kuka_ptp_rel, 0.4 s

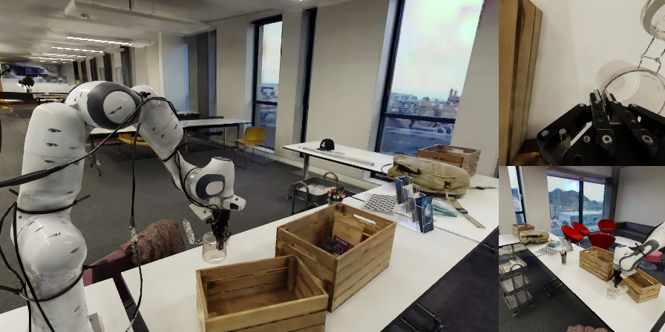R joints 11 12 0 -132 2 143 15, 510 105 126, -3 0 -100, 7 100 0, 9. Camera 22 -729 705, 57 78 -26, 81 -59 3

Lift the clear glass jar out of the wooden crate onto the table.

PTP_REL {A1 0.07, A2 3.61, A3 -0.03, A4 0.01, A5 0.10, A6 3.59, A7 -0.07}
GRIP(0.0)
